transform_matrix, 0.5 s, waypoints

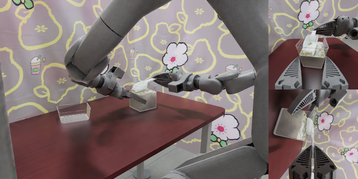R 447 -289 140, 100 -1 -9, 9 18 98, 6. L 472 -171 53, -8 -86 -50, -100 9 0, 106. Camera -353 692 438, 67 -69 -27, -72 -70 0
right matrix: -0.006 0.088 0.996 0.447 0.984 0.179 -0.010 -0.289 -0.179 0.980 -0.088 0.140; gripper: 0.006
left matrix: -0.046 -0.996 -0.075 0.472 -0.499 0.088 -0.862 -0.171 0.865 -0.002 -0.501 0.053; gripper: 0.106

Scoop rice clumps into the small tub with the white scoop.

right matrix: -0.070 0.081 0.994 0.452 0.980 0.191 0.053 -0.288 -0.185 0.978 -0.093 0.137; gripper: 0.000
left matrix: -0.046 -0.996 -0.076 0.472 -0.498 0.089 -0.862 -0.172 0.866 -0.002 -0.501 0.053; gripper: 0.065
